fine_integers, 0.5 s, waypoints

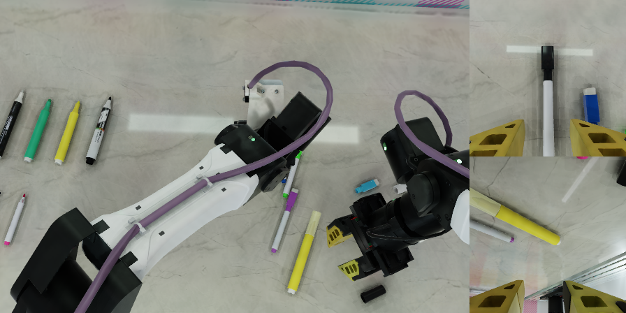R 252 -147 97, -22 46 -86, -91 -42 1, 27. L 459 -27 42, 59 4 -80, 4 -100 -2, 32. Camera 149 3 755, 35 1 -94, 4 -100 0
25239,-14711,9678,-23460,14992,6503,2737,45947,-2745,4158,-29550,-572,-9757,3187

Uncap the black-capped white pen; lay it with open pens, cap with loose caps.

25270,-14702,9675,-23477,14977,6482,2722,45860,-2689,1039,-29571,-581,-9707,3222
